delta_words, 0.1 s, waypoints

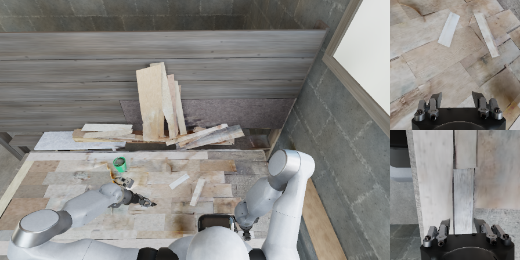R 277 1210 321, 18 98 -2, -2 2 100, 47. L -248 1138 470, 50 84 20, 77 -33 -54, 59. Camera 1228, 0 74 67, 100 0 0

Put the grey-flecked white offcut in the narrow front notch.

R right 10 up 20 away 10 tipaway 0 open 7 L down 1 open 1
